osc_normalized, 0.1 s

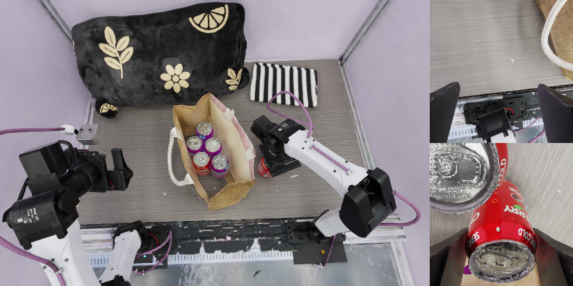R 234 -160 87, 5 -26 -96, -96 -28 3, 66. L 170 307 298, 62 -15 -77, -9 -99 12, 86. Camera -1 36 910, 37 0 -93, -4 -100 -2

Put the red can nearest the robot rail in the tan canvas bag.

[-0.005, 0.001, 0.082, 0.003, 0.001, 0.008, -0.17, 0.000, 0.000, 0.000, 0.000, 0.000, 0.000, -1.00]
